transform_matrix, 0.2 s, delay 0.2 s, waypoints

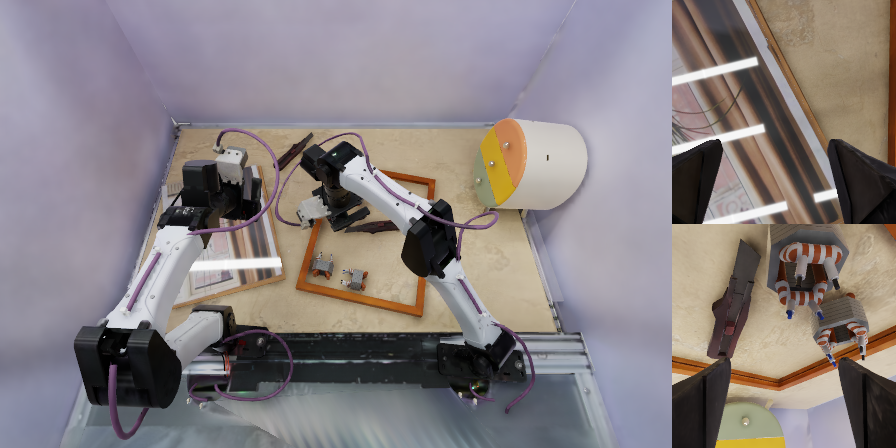R 364 22 93, 15 -8 -99, 83 56 8, 78. L 302 299 167, 75 -9 -65, -12 -99 0, 78. Camera -118 30 856, 48 4 -88, 9 -100 0
right matrix: -0.543 0.827 0.146 0.364 0.826 0.557 -0.080 0.022 -0.147 0.078 -0.986 0.093; gripper: 0.078
left matrix: 0.648 -0.115 0.753 0.302 -0.075 -0.993 -0.087 0.299 0.758 0.000 -0.652 0.167; gripper: 0.078

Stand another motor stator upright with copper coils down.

right matrix: -0.397 0.911 0.112 0.323 0.898 0.411 -0.159 0.009 -0.191 0.037 -0.981 0.099
left matrix: 0.651 -0.114 0.750 0.303 -0.077 -0.993 -0.085 0.299 0.755 -0.003 -0.656 0.167
